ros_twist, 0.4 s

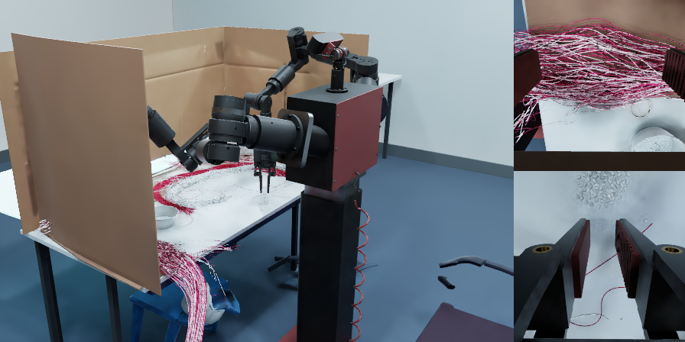R 339 -187 43, 1 0 -100, 82 58 1, 20. L 372 477 193, -1 3 -100, 100 2 -1, 86. Camera -817 1438 848, 56 -76 -34, -81 -59 0

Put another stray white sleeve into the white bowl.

right_twist: {linear: {x: 0.002, y: -0.006, z: -0.011}, angular: {x: 0.00, y: -0.01, z: -0.01}}
right_gripper: {position: 0.021}
left_twist: {linear: {x: 0.000, y: 0.000, z: 0.000}, angular: {x: 0.00, y: 0.00, z: 0.00}}
left_gripper: {position: 0.086}
